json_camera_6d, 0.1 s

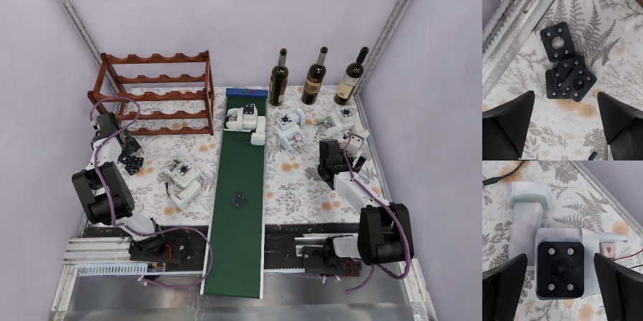R 391 20 993, 67 -22 71, 70 50 -51, 78. L -458 -23 1037, -37 4 93, 75 -58 32, 74. Camera 987, 0 -48 -88
{"right": {"position": [0.391, 0.020, 0.993], "rotation": [0.244, -0.838, -0.488, 0.700, 0.501, -0.509], "gripper": 0.078}, "left": {"position": [-0.458, -0.023, 1.037], "rotation": [-0.546, -0.817, -0.183, 0.753, -0.575, 0.320], "gripper": 0.074}}

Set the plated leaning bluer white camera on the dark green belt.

{"right": {"position": [0.392, 0.015, 0.990], "rotation": [0.239, -0.833, -0.498, 0.697, 0.505, -0.510], "gripper": 0.078}, "left": {"position": [-0.458, -0.023, 1.037], "rotation": [-0.547, -0.817, -0.181, 0.753, -0.575, 0.319], "gripper": 0.075}}
